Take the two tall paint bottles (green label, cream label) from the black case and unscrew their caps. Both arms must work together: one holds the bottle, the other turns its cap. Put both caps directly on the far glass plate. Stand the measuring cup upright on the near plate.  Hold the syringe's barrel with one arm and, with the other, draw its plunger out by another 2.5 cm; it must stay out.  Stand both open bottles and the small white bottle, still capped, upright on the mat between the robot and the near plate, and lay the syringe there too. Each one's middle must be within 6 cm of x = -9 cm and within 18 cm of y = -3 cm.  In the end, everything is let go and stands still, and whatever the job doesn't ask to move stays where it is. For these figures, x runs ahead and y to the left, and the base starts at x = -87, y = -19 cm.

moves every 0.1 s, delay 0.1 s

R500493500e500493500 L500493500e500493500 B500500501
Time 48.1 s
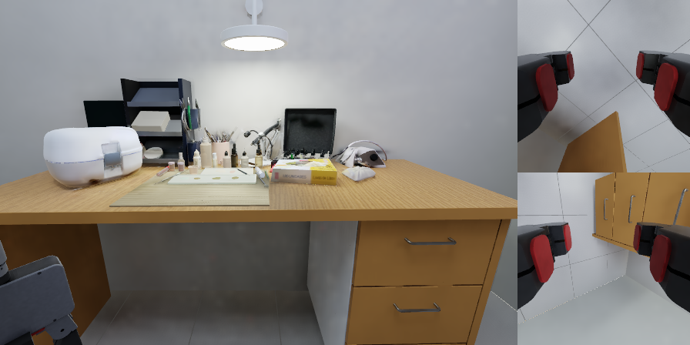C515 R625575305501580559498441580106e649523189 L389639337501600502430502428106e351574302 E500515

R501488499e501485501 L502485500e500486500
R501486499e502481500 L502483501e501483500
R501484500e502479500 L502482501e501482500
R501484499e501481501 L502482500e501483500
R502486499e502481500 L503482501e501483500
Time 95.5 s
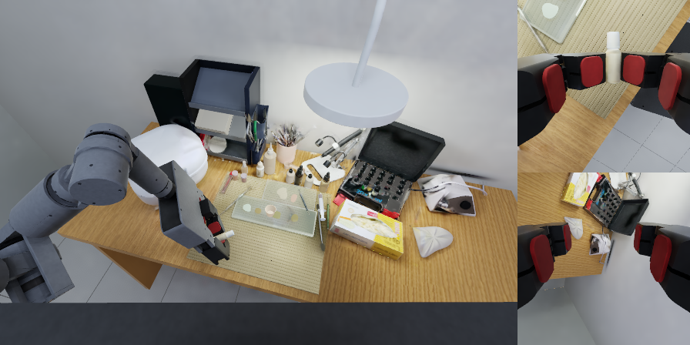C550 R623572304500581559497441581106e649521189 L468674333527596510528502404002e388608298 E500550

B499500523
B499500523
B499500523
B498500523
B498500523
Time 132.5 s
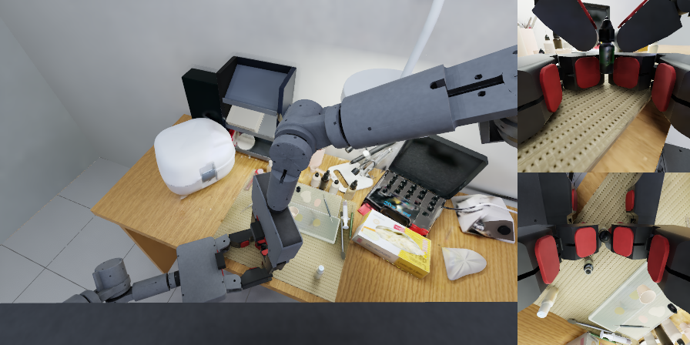C550 R502676324493599509469489595002e566529303 L510682328595504531531505405001e383633246 E500550

hold
hold
R500500501500481500498
R499500501500463500498
R500500502500458500498
R500500502500458500498
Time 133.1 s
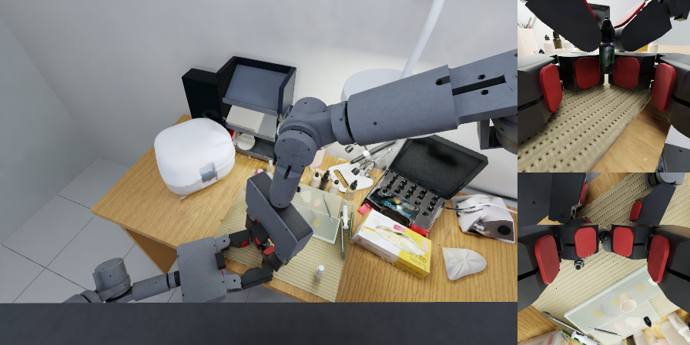C550 R501676325490599506432489573002e570532306 L510682328595504531531505405000e383633246 E500550

R499500501500459500498
R498500501500459500498
R498500501500458500498
R498500501500458500498
R499500500500459500498
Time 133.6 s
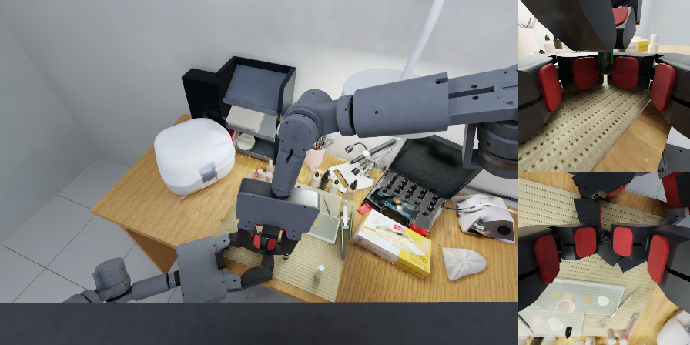C550 R501676326488599498401489502002e573540309 L510682328595504531531505405000e383633246 E500550

R499500499500459500498
R498500499500458500498e484505495
R498500499500458500498e480504493
R497499499499477500498
R499500499499495500498
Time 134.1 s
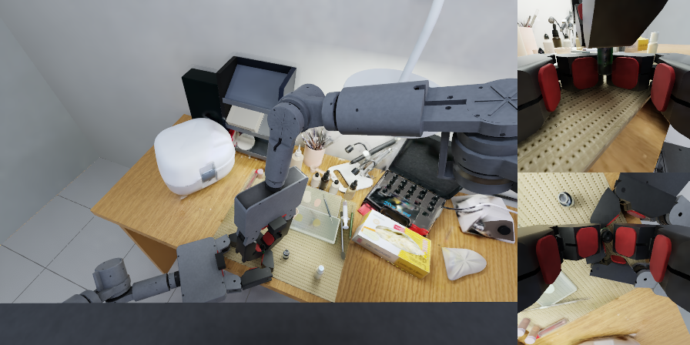C550 R500676326492599492422489439002e568544308 L510682327595504531530505405000e383633246 E500550

L499499500500500500540
L498499500500500500540
L494500498501500500540
L490500496500500500540
R499496500 L483500495500500500540
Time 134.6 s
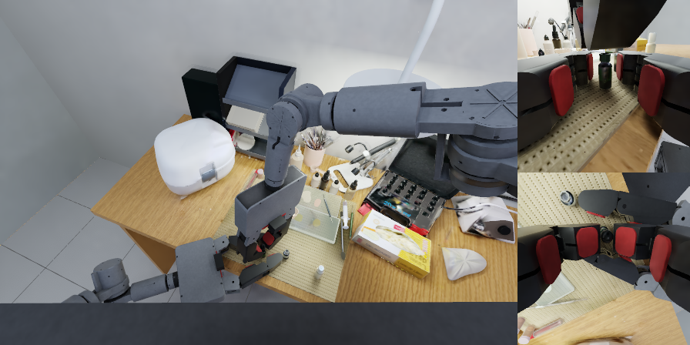C550 R501676326493599491422489439002e568544308 L507682326595504530530506405087e381632245 E500550

R499492500 L478501493500500500528
R500488499 L478500493500500500513
R500484500 L479500493
R500485500 L479500493
R500488500 L480500493
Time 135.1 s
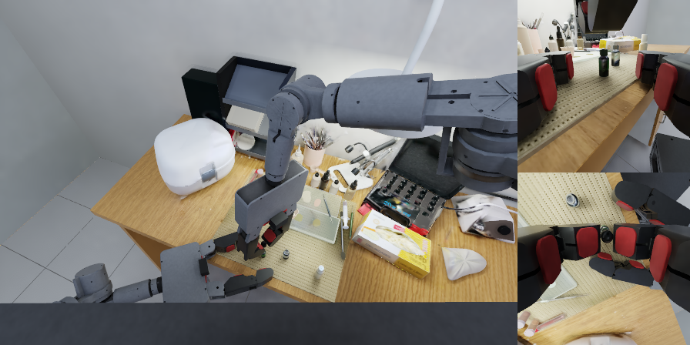C550 R501670326493599492422490439002e568541308 L496682322595503530530506405106e376631242 E500550

R499493500 L489500496
R499498500 L498500499
hold
hold
R504500505503506500498
R509500510505512500498
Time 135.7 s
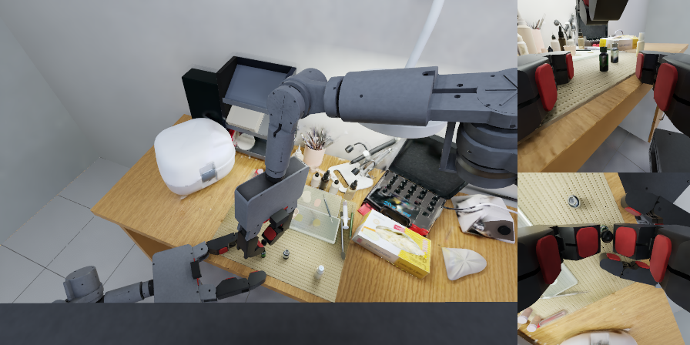C550 R501669326492599493420490441002e569537307 L494682321595504530530506405106e374631241 E500550

R519501523510525500498
R528502534515536499498
R536502543517539499498e499464487
R540502547518539499498
R541502548515534498498
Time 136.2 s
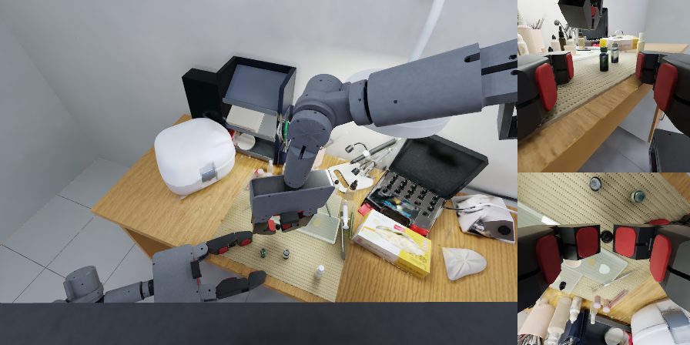C550 R520671346501597524400500505002e572526304 L494682322595504530530506405106e374631241 E500550

R541503547512528498498
R543503547510524497498
R543504546509521497498
R541505544508518498498e501520508
R539506541507517498498e503524510
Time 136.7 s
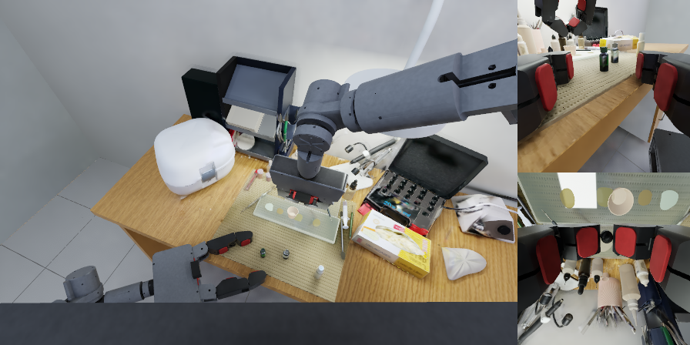C550 R542673371518591537411500545002e567529303 L494682321595504530530506405106e374631241 E500550

R528514527504511498498
R515520515502506499498
R506519506
R502517501
R501509501
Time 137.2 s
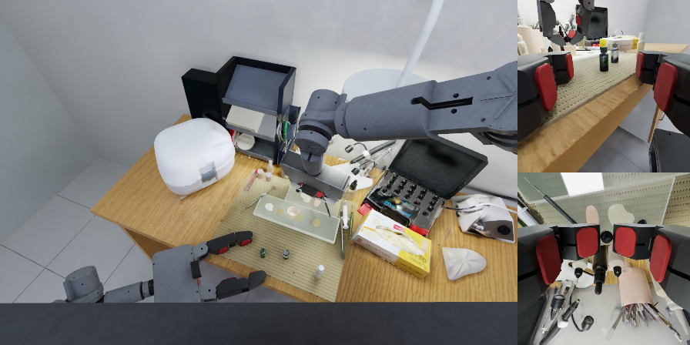C550 R549681377523590538415499553002e567538306 L494682321595504530530506405106e374631241 E500550

R500502500
hold
hold
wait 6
R500496500500500500540
R499491499500500500540
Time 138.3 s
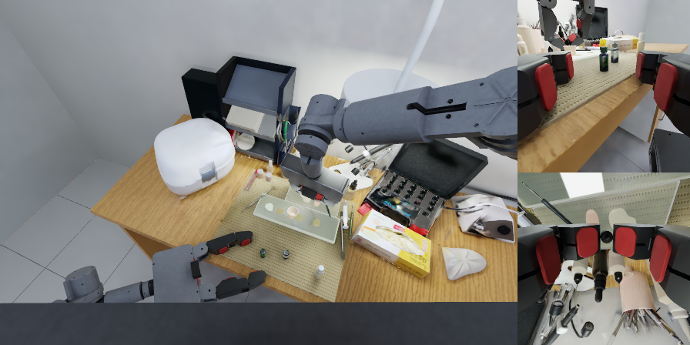C550 R549680378523590538415499553035e567537306 L494682321595504530530506405106e374631241 E500550

R498484498500500500540
R499479498500500500540
R498472497500500500540
R498467496500500500525
R501479495503509503511
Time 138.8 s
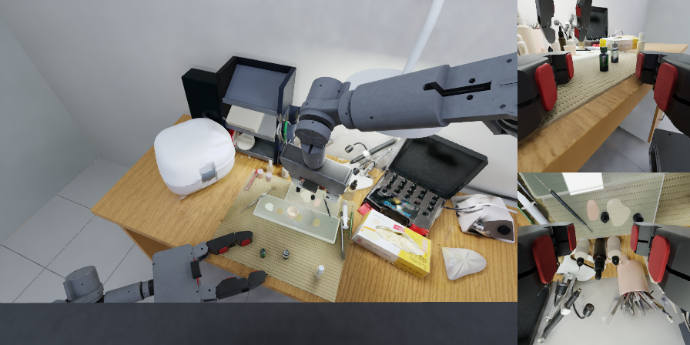C550 R547667377523589539417497556106e568530304 L494682321595504530530506405106e374631241 E500550

R506493495507518507500
R510496492511530512500e503489497
R513495489514540516500e500488495
R515495490516543517500
R515495489516543517500
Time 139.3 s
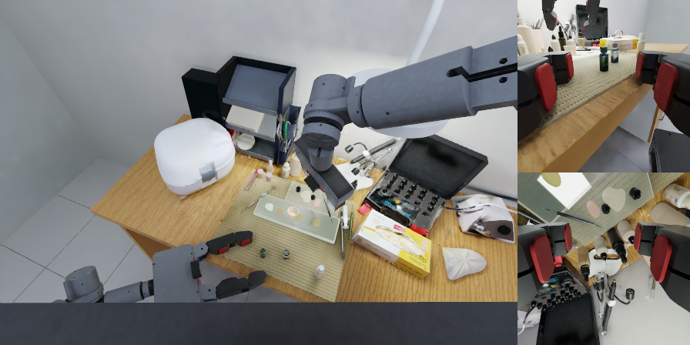C550 R553665372526587542465468588106e568523300 L494682321595504530530506405106e374631241 E500550

R514495489516543517500
R514495490516543517500
R513496491517542518500e493495493
R513496492518542518500e494496494
R514496494519542517500
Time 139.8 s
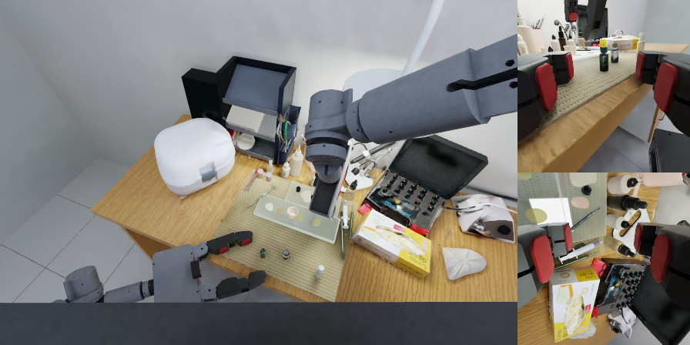C550 R561663366534583545557444561106e561519294 L494682321595504530530506405106e374631241 E500550

R511498494520541518500
R511499495521540518500
R511499497523539518500e499510506
R511500499525538517500
R511502501526539516500
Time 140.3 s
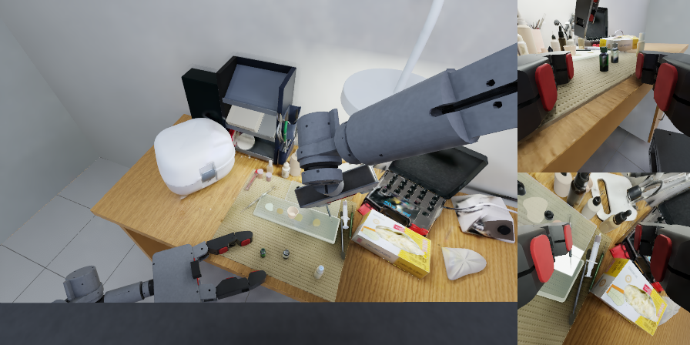C550 R567663364542576549590459487106e557523294 L494682321595504530530506405106e374631241 E500550

R510503501526538515500e504538521
R510502501527537515500
R508502501521529512500
R506502500514521509500
R503502500507510504500
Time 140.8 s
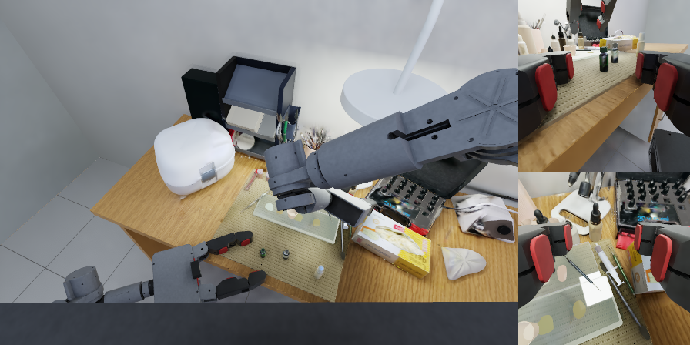C550 R572663365554567550568499427106e558538301 L494682321595504530530506405106e374631241 E500550

hold
hold
hold
hold
R500504499
R500508498
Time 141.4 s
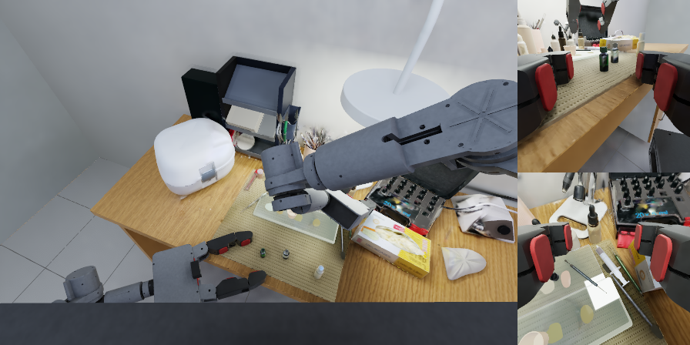C550 R572664365555567550567500426106e558542302 L494682321595504530530506405106e374631241 E500550

R504514501499500500484
R508519505500500501484
R509521505500500501480e511521509
R509521504500500500482e511524509
R509520503500500499495
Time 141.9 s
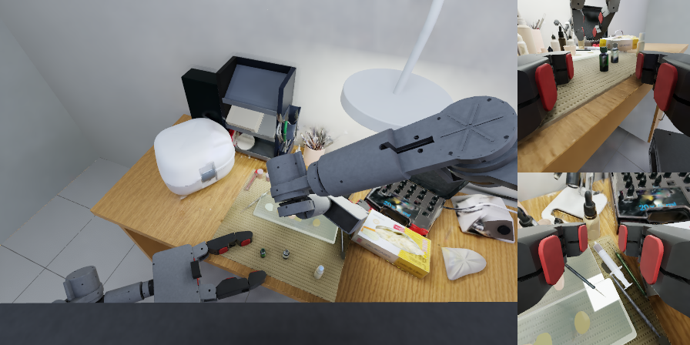C550 R575675367555567550567500426053e561550305 L494682321595504530530506405106e374631241 E500550

R508518502500500500481
R507514501
R506511500500500500493e509514504
R506509500500500500484e509514505
R505508500
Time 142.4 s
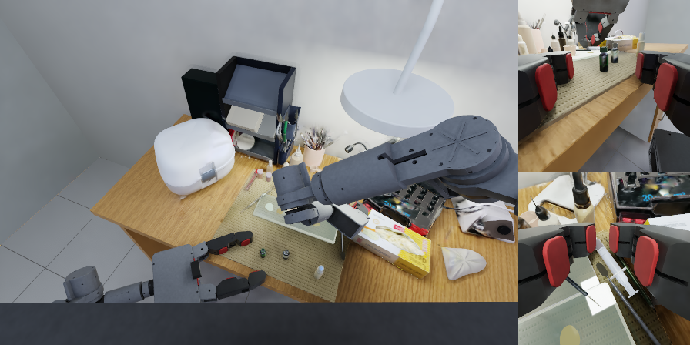C550 R579681368555567550567501426033e564556307 L494682321595504530530506405106e374631241 E500550

R503506499500500500510
R502505499500500500490
R501504499500500500495e505510502
R500503500e506510503
R499503500
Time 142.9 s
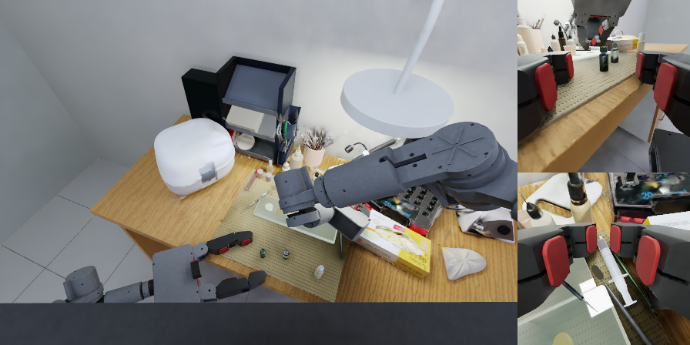C550 R580682368555567550567501426027e566559307 L494682321595504530530506405106e374631241 E500550

R498502501
R499502500500500500476
R499503499499500500475
R499502501e507509502
R499502501e507510502
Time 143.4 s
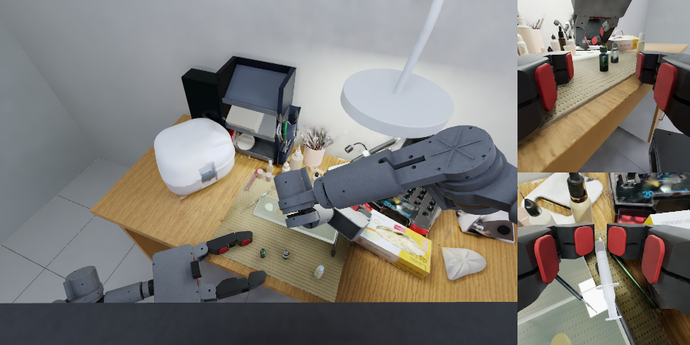C550 R579683368555567550567500426002e566561308 L494682321595504530530506405106e374631241 E500550

R498500502
R495497502
R493490501
R492484500
R493479500e503491503
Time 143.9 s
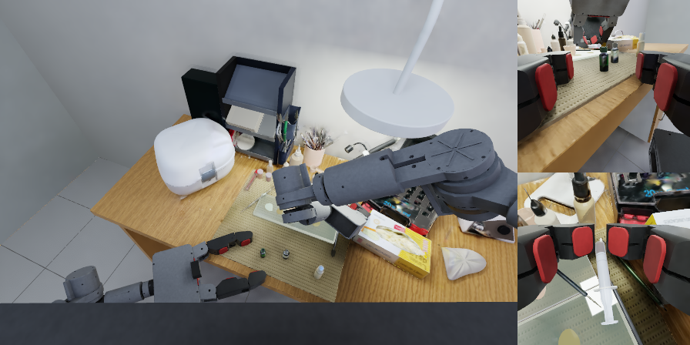C550 R577680369555567550567500426002e568561308 L494682321595504530530506405106e374631241 E500550

R494476500e505490503
R497478500
R499482501
R500491501
R500497500
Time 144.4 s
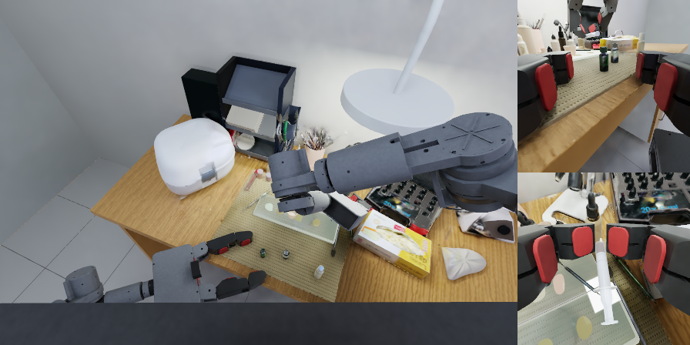C550 R575671369555567550567501426002e568556309 L494682321595504530530506405106e373631240 E500550

hold
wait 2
R500500492500506503498 L500493500
R500499485500512505498 L500486500
R500498470499525510498 L502472501
R499497457498535515498 L505459501500501501500
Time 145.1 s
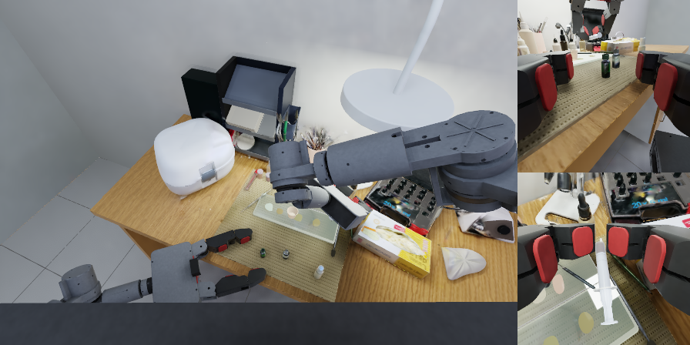C550 R575670359558574533544506410002e570553309 L494673323595504530530506405106e369629243 E500550

R499497453498538516498 L526464508500504506500
R499497453499538516498e517476505 L546473516501507510500
R500498466499527511498e516475504 L554482521503508512500
R499498479499517507498 L556488523504508513500
R499499491500508504498 L556490524504508513500
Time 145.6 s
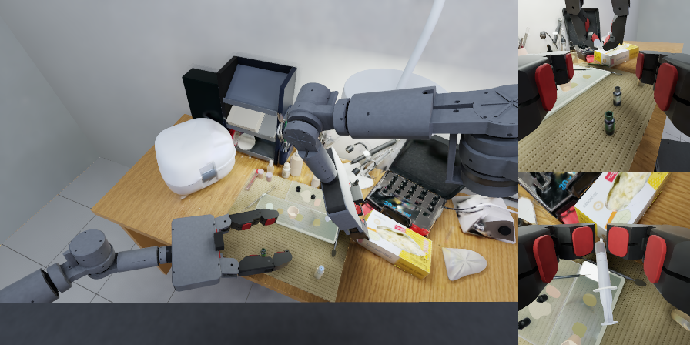C550 R575669342551586504495508400002e574546311 L518661329596519519517511402106e365622261 E500550

R500500498 L555490525504508512500e533470577
Re494489496 L547490522503508510500e542479554
Re492488495 L541492518503507509500
R499500498 L529494510502504506500
R501500500 L517495507502502504500e524501506
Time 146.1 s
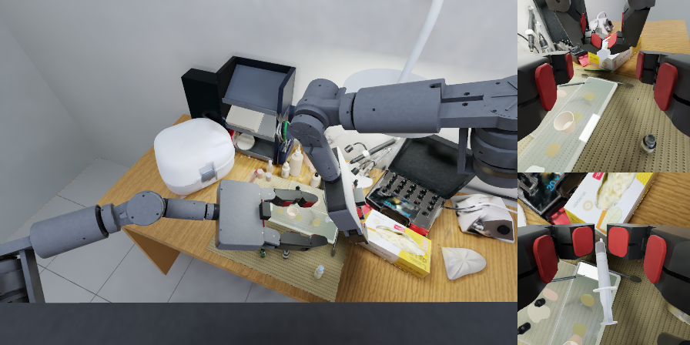C550 R574669341549587503493508401002e575543310 L541657339593535508503517401106e379610290 E500550

L508498503e515508496
L502501499
hold
hold
hold
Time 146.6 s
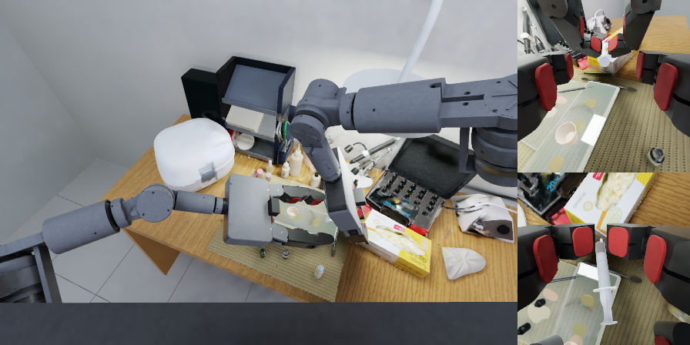C550 R575669341549587503492508401002e575543310 L543657339593537508501518402106e384611292 E500550

hold
hold
L505503501500500500489
L510505502500500500489
L515507502500500499484e524513491
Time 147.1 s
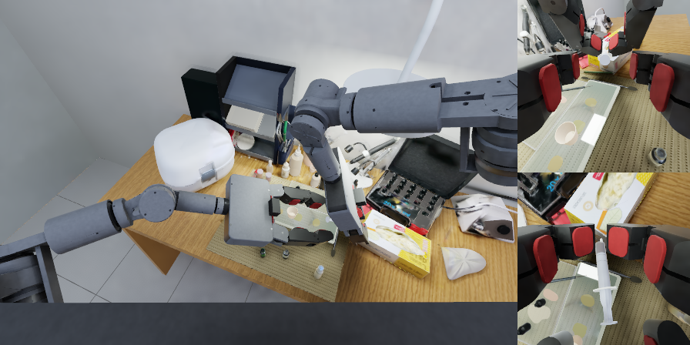C550 R575669341549587503492508401002e575543310 L546659340593537508501518402073e388612291 E500550

L518509502500500499487e530516487
L517509500
L515506500500501500478
L510503501500501500471
L505501500e513507492
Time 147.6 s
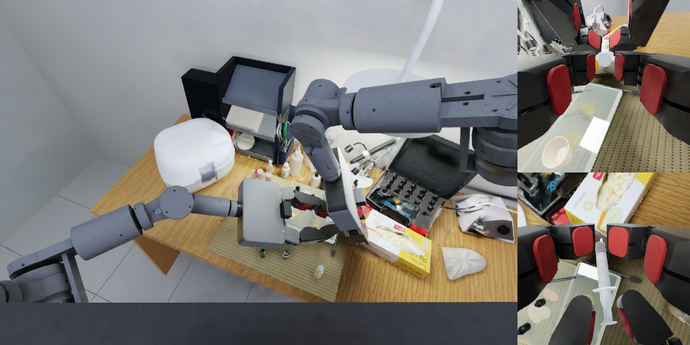C550 R575669341549587503492508401002e575543310 L552663340593537507500518402034e396615288 E500550

L502501500500500500469e509508491
L501501500500500500460
L500500499500500500496
hold
hold
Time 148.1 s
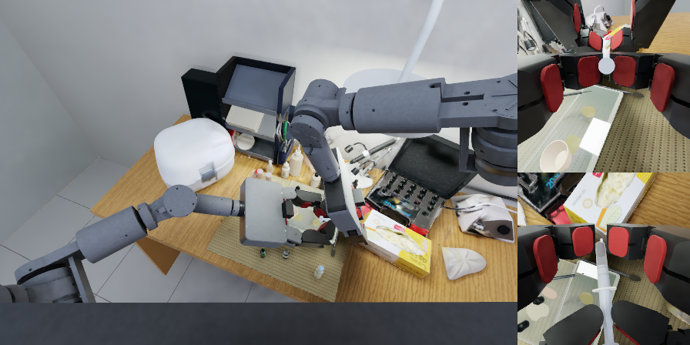C550 R574669340549587503493507401002e575543310 L553663341593537507501517401001e399617286 E500550

hold
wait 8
L498499500
L496499500
L496499500
L496498500
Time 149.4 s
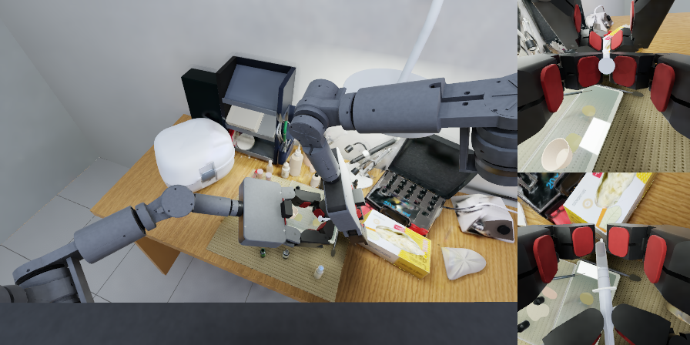C550 R574669340549587503493508401002e575543310 L552663341593537507501517402001e398617286 E500550

L497499500
Le503503496
Le503503496
hold
hold
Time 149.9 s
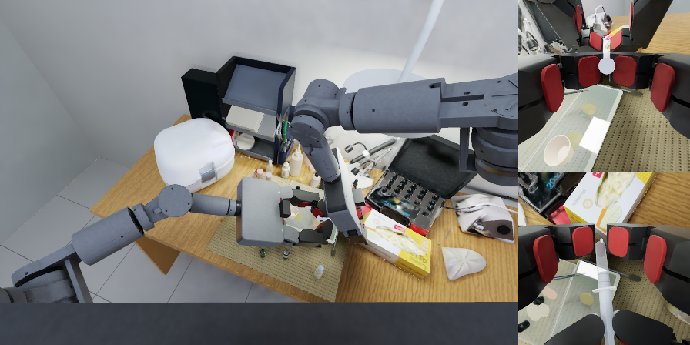C550 R574669340549587503493507401002e575543310 L551663341593537507501517401001e397618285 E500550

hold
L500499500500500500540
L499499500500500500540
L494498499500500500540
L490496499500500500540
L480493498500500501540
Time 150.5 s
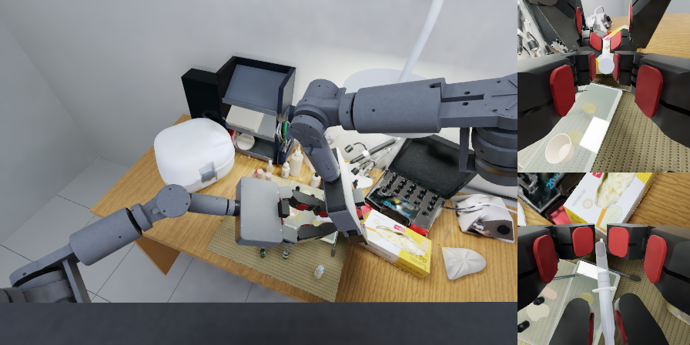C550 R574669340549587503493507401002e575543310 L548661340593537507501517402084e394618284 E500550

L472489497500500500530
L473491498500500500519e480505491
L477492498e484504491
L487495499
L496500500
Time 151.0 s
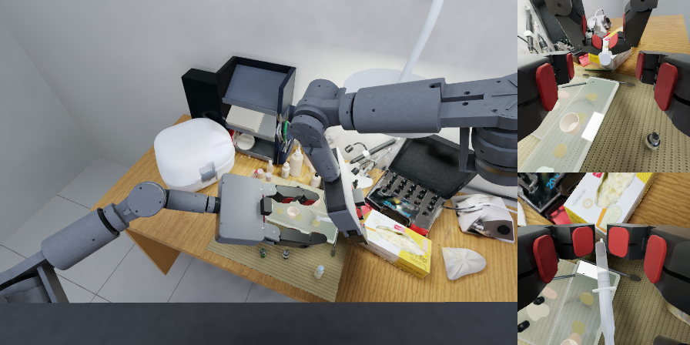C550 R574669340549587503493507401002e575543310 L537657340593537507501518402106e386619282 E500550

hold
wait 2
L494497499
L488495499
R497500501499493500498 L473491498
R493500501498487500498 L460486496
